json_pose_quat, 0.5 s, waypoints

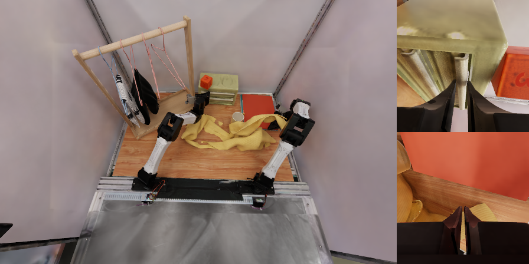R 385 -447 61, 21 45 -87, -7 -88 -47, 5. L 621 -28 127, 99 -11 -9, 9 -2 100, 16. Camera -195 11 954, 51 2 -86, 3 -100 -1
{"right": {"position": [0.385, -0.447, 0.061], "rotation": [0.240, -0.965, 0.057, -0.092], "gripper": 0.005}, "left": {"position": [0.621, -0.028, 0.127], "rotation": [0.500, 0.554, 0.490, 0.451], "gripper": 0.016}}

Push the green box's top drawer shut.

{"right": {"position": [0.369, -0.433, 0.021], "rotation": [0.238, -0.965, 0.058, -0.094]}, "left": {"position": [0.619, -0.028, 0.123], "rotation": [0.503, 0.559, 0.484, 0.447], "gripper": 0.054}}
